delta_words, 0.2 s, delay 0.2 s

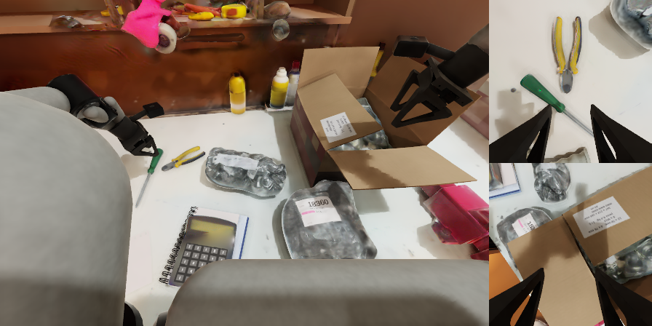R 312 222 356, -38 91 19, 42 -1 91, 61. L -284 404 454, 29 92 26, 64 2 -77, 47. Base. Camera 517, 0 72 70, 100 0 0

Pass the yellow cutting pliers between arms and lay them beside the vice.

R right 0 tipaway 0 open 1 L left 6 down 1 away 2 tipnear 1 ccw 1 open 1 B500500500
